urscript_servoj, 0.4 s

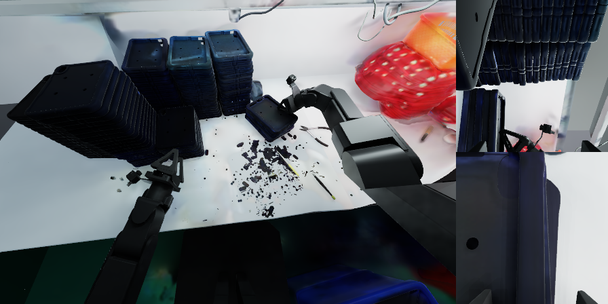R joints -45 19 17 -41 -21 40 43, 748 -232 88, 52 39 -76, 59 -81 -1, 44. L joints -28 -12 -5 119 98 1 -3, 426 181 178, 97 -23 -1, 1 -1 100, 49. Torso joints 63. Base. Camera 218 26 566, 50 0 -86, 0 -100 0
servoj([-0.7924, 0.3256, 0.2993, -0.7126, -0.3648, 0.6896, 0.7428]) # right
rq_move(144) # right
servoj([-0.4805, -0.2132, -0.0861, 2.0835, 1.7114, 0.0186, -0.0579]) # left
rq_move(130) # left
set_torso([0.063])
set_base([0.000, 0.000, 0.0000])

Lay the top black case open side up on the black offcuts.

servoj([-0.7945, 0.3227, 0.2993, -0.7125, -0.3609, 0.6896, 0.7409]) # right
rq_move(141) # right
rq_move(128) # left
